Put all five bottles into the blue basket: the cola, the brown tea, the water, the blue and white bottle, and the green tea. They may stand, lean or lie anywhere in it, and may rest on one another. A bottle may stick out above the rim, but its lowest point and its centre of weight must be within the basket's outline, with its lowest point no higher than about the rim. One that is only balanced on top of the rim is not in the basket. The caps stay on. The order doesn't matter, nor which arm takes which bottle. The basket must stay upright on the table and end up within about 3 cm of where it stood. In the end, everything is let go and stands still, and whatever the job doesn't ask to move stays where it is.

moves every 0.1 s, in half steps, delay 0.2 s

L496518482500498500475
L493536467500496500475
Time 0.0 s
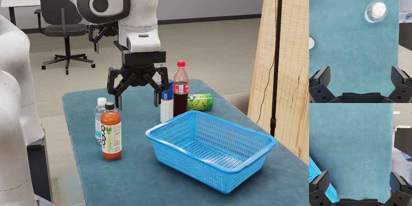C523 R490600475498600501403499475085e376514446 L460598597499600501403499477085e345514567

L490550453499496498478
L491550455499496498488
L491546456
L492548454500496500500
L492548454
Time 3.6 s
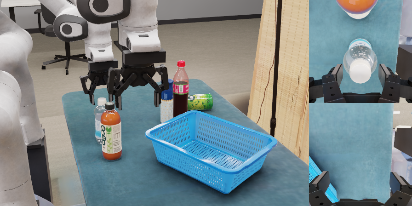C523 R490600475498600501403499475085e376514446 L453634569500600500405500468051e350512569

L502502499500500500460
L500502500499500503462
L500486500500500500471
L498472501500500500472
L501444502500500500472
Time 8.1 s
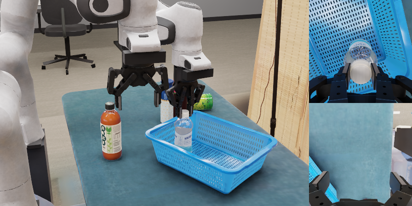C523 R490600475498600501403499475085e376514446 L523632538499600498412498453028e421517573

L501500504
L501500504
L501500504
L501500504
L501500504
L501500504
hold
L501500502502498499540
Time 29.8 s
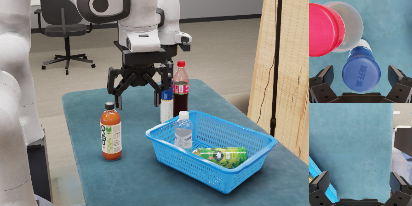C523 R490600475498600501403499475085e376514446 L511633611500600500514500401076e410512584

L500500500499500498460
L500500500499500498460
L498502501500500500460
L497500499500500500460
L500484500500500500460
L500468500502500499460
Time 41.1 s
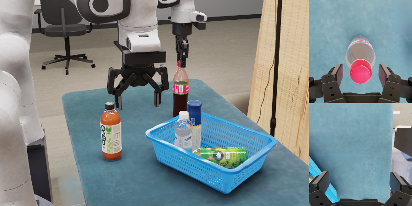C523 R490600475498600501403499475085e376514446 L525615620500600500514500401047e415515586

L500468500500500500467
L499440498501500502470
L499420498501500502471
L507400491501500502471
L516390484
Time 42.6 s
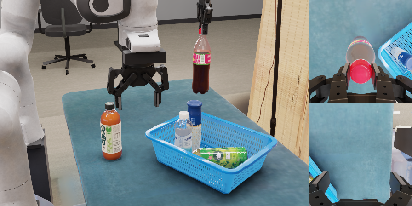C523 R490600475498600501403499475085e376514446 L543579598500600500514500401029e425520582

L544498449
L543498447
L538500445
L535500443
L530498441
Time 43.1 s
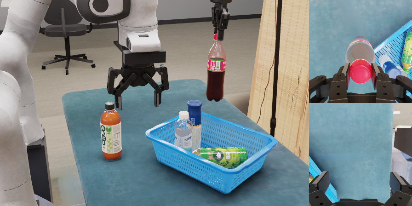C523 R490600475498600501403499475085e376514446 L555581583500600500514500401029e436529579

L526498440
L516498437
L507498436
L490494436
L479494440
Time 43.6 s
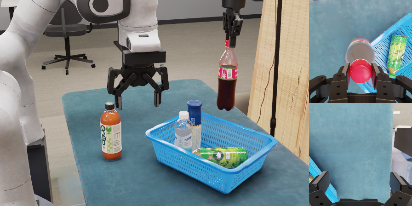C523 R490600475498600501403499475085e376514446 L561582566499600500514500401029e443537574

L464496445
L457502449
L459520455
L462534458
L474550469
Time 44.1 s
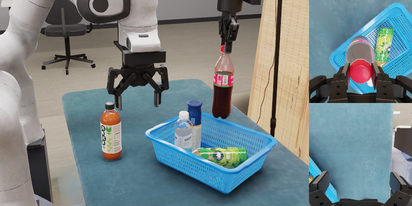C523 R490600475498600501403499475085e376514446 L555582552499600500514500401029e438531569

L479556477
L487560488
L491562493
L497536497
L500526500
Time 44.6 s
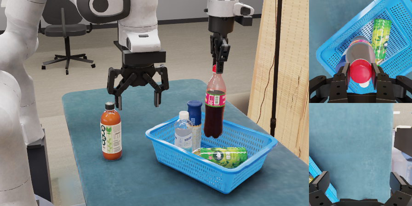C523 R490600475498600501403499475085e376514446 L548597543499600500514500401029e431525568

L501524502
L501536502
L501530502
L503516501
L501508502
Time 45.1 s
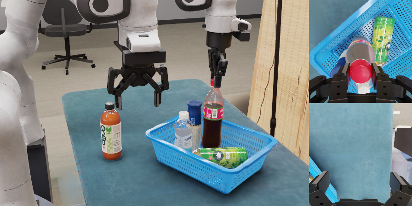C523 R490600475498600501403499475085e376514446 L547608543499600500514500401029e431525567

L501510502
L503512501
L503510501
L503510501
L501510502
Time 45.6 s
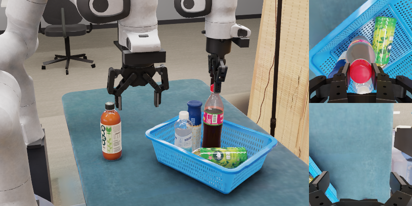C523 R490600475498600501403499475085e376514446 L547612543499600500514500401029e432526567

L503504503
hold
L503496501
hold
L503496501
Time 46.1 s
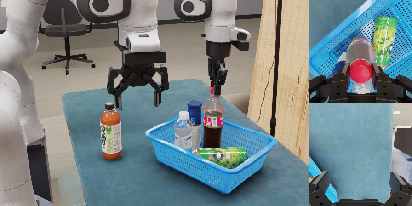C523 R490600475498600501403499475085e376514446 L547614543499600500514500401029e432526567

hold
hold
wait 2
R491506522500500500475 L500500500498498501531
R483514544500498500475 L500500500498498501531
R477520563500498500478 L500476500498500501530
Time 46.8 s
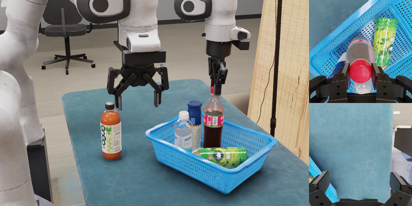C523 R490600476498600501403498475084e376514446 L547613543500600500514500401029e432526567

R479518560499500498487 L498454501500500500523
R481516555 L498442520500500500514
R480516553 L501448540500500500505
R487514536 L503472539
R487514541500498500500 L505488545
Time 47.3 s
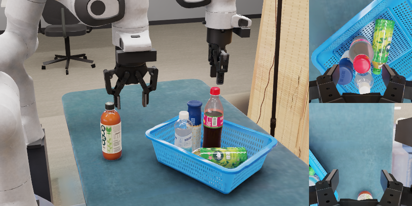C523 R484604490499600500403499474060e376514446 L548603545500600500515500401060e431525568

R484516550 L503496550
R476520565 L505500570
R479520562500498500500 L506502572
R482518557 L506508566
R480518560 L505510564
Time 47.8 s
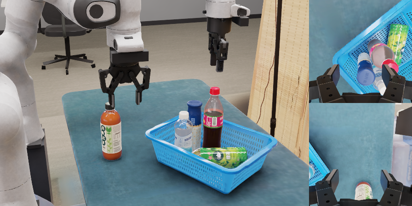C523 R479608503499600500404499473060e379513447 L549599560500600500515500401060e430524572

R479518560499498498500 L507512568
R479518560 L508510567
R479518560 L510508564
R479518560 L510504564
R481518562 L508498565
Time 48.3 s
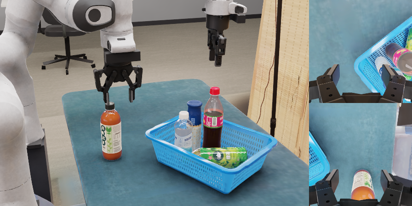C523 R474613518500600500404500471060e384511449 L551600578500600500515500401060e431524577

R480518560500498500500 L507492563
R489510536 L504496537
R490508531 L503502508
R488508532 L501508491
R485512541 L501506496
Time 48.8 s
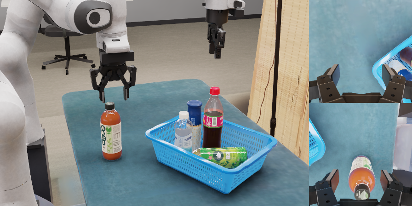C523 R469616530500600499405500470060e390509454 L552599593500600500515500401060e433526581

R491510524 L499504503
R497506516 L501504502
R495504517502498499500
R493506522
R494506519
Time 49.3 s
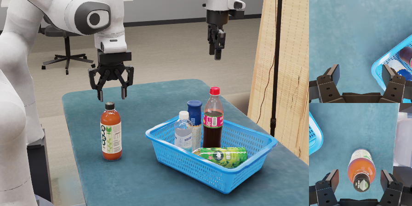C523 R467618537500600500405500470060e393508456 L553599592500600500515500401060e433526581

R496506514
R495504517
R494506515
R496504514
R498504507
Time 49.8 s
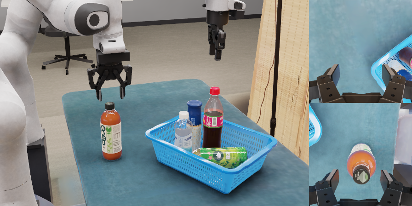C523 R465619541500600500405500469060e395507457 L553600592500600500515500401060e433526581

hold
hold
hold
R499512503
R497520503
R497526503
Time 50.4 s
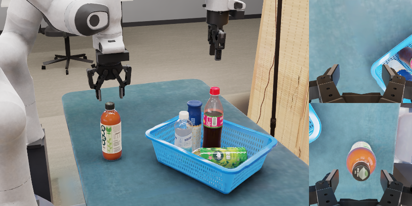C523 R465620542500600500405500469060e396507458 L553600592500600500515500401060e433526581

R499518503
R499514503497500499500
R499514503
R499516503
R503514501
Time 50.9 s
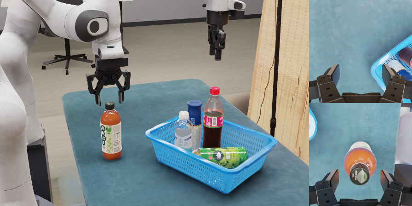C523 R464625543500600500405500469060e398507460 L553600592500600500515500401060e433526581

R502508499
hold
hold
hold
hold
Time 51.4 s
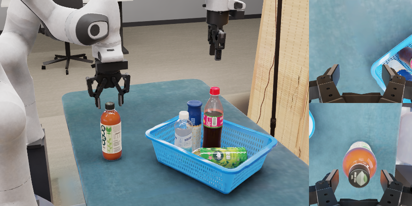C523 R464627543500600499405500469060e399507461 L553600592500600500515500401060e433526581

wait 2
R500500500500500500460
R500500500500500500460
R500502500500500500460
R500502500500500500460
R500486500500500500461
R500472500500500500470
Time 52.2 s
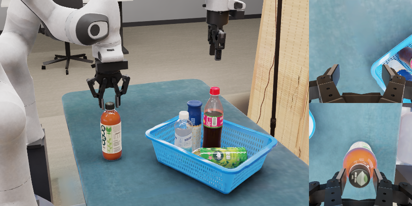C523 R464627543500600499405500469034e399507461 L553600592500600500515500401060e433526581

R502444499500500500472
R502426499500500500472
R516410490501498502472
R527402480
R548410467
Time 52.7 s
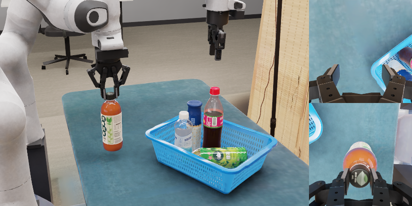C523 R465616542501600499405501469028e394508458 L553600592500600500515500401060e433526581

R556426459
R555454462
R550464468
R550470472
R554472473
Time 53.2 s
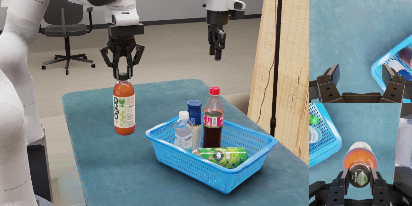C523 R477598533500600499405500469028e391508455 L553600592500600500515500401060e433526581

R560478473
R561482475
R560486477
R560486477
R562488476
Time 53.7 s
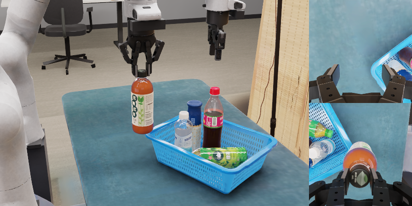C523 R492594526500600499405500469028e397507456 L553600592500600500515500401060e433526581

R562490478
R562492478
R563494480
R565494480
R566496481
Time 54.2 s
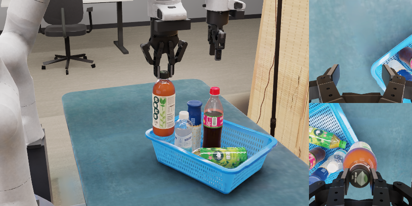C523 R508593520500600499405500469028e407506459 L553600592500600500515500401060e433526581

R566498481
R564500482
R564504482
R564506482
R562512483
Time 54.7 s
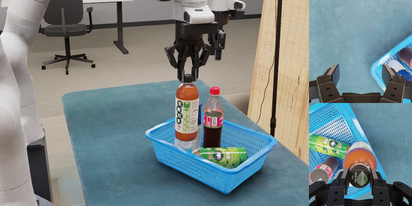C523 R525594514500600499405500469028e419507462 L553600592500600500515500401060e433526581

R562514483
R558522484
R556528485
R549538487
R545542489
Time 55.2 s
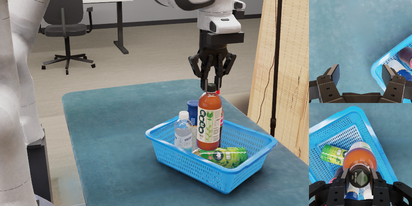C523 R540600509500600499405500469028e432510464 L553600592500600500515500401060e433526581

R535548492502500499490
R527550493
R514530497
R508524499
R506522500
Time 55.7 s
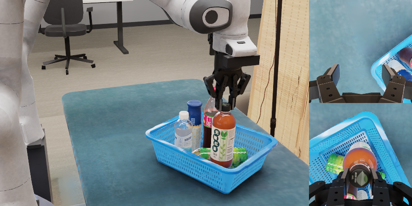C523 R549613506500600499405499469028e443513466 L553600592500600500515500401060e433526581

R506532498
R506526498
R504514499
R503508501
R500512500
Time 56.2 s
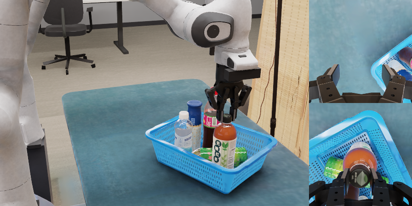C523 R550621506500600500405500469028e446515466 L553600592500600500515500401060e433526581

R503512501
R502508499
R503508501
R500508500
hold
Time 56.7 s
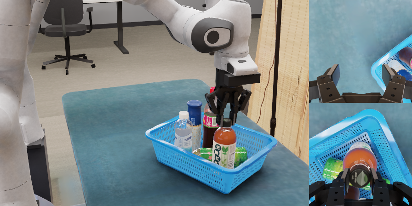C523 R550625506500600500405500469028e447516467 L553600592500600500515500401060e433526581

hold
hold
hold
R502498499500500500532
R502498499500500500532
R500476500500500500532
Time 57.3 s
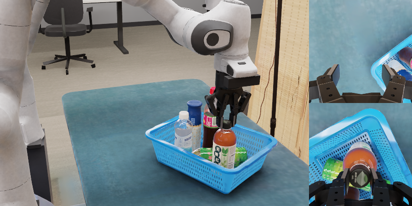C523 R550626506500600500405500469028e447516467 L553600592500600500515500401060e433526581

R498458501500500500524
R499428498500500500515
R500414494501500502507
R507416477
R512426460
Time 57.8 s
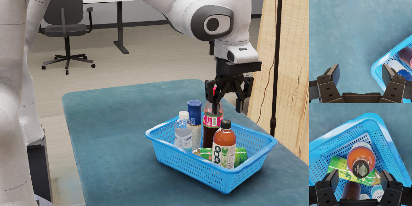C523 R551614506501600499405501469060e444514466 L553600592500600500515500401060e433526581

R519442445
R518446443
R510470469
R500494494
R497510510
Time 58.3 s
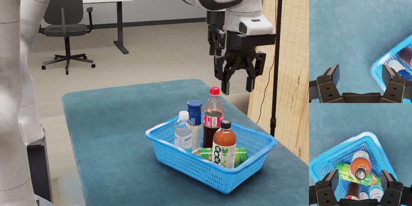C523 R555595494501600499405500469060e440512463 L553600592500600500515500401060e433526581

R499508504
R504504499
R502504499
R501504502
hold
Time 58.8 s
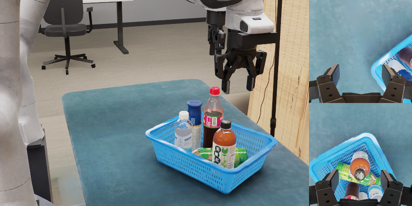C523 R554595494500600500405500469060e440512463 L553600592500600500515500401060e433526581

hold
hold
hold
hold
hold
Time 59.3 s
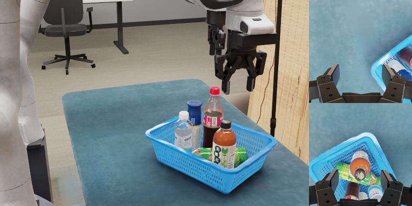C523 R554596494500600500405500469060e440512463 L553600592500600500515500401060e433526581

hold
hold
hold
hold
hold
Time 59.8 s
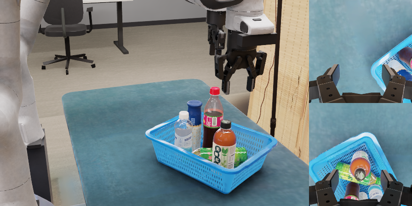C523 R554596494500600500405500469060e440512463 L553600592500600500515500401060e433526581

hold
hold
hold
hold
hold
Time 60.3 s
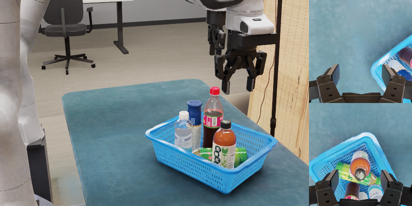C523 R554596494500600500405500469060e440512463 L553600592500600500515500401060e433526581

done
